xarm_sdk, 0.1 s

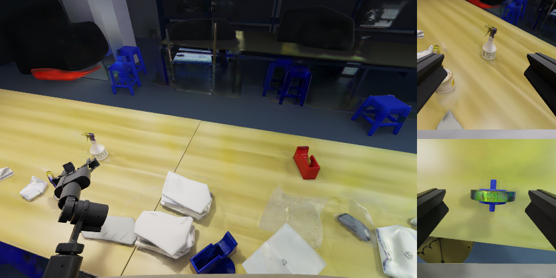R 177 -541 75, 23 15 -96, -27 -94 -21, 75. L 647 523 364, 79 47 -40, 55 -83 11, 76. Base. Camera 118 1 962, 75 0 -66, 0 -100 -1
right.set_servo_cartesian([177.3, -541.1, 74.9, -167.9, -10.1, -18.3])
right.set_gripper_position(819)
left.set_servo_cartesian([646.6, 523.1, 364.5, 164.3, -65.7, 48.1])
left.set_gripper_position(834)
base.move(0.0, 0.0, 0.0)

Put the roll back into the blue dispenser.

right.set_servo_cartesian([178.7, -541.1, 66.1, -167.9, -10.1, -18.3])
right.set_gripper_position(850)
left.set_servo_cartesian([646.6, 523.2, 364.4, 164.3, -65.7, 48.1])
left.set_gripper_position(847)
